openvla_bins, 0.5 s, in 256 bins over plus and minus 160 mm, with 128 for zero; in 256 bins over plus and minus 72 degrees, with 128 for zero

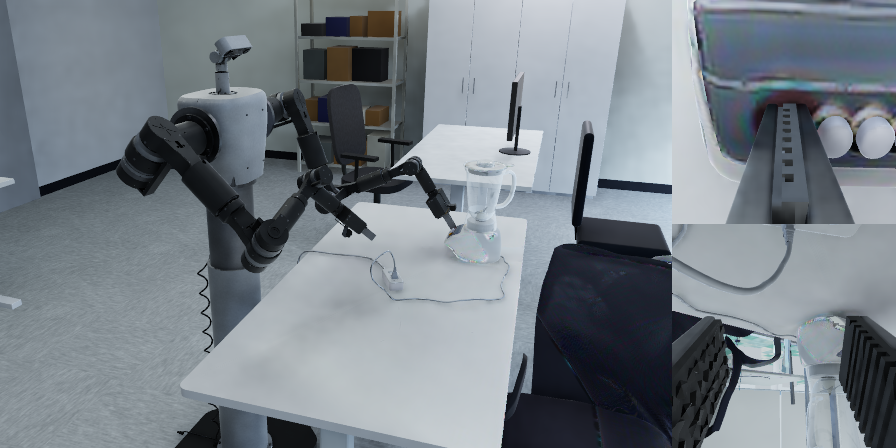R 104 30 1936, 69 54 49, -37 -32 87, 39. L 450 6 2328, 53 84 11, -33 32 -89, 0. Camera 903, 0 -94 -34

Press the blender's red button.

128 128 128 128 128 128 127 122 114 125 128 128 128 0
